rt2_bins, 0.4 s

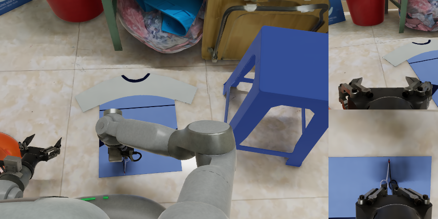R 383 -46 14, -1 0 -100, -4 100 0, 9. L 435 214 138, 82 -13 -56, -17 -99 -2, 97. Camera 24 -187 1167, 44 -2 -90, -4 -100 0

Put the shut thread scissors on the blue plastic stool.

0 127 128 137 128 128 128 255 128 128 128 128 128 128 0
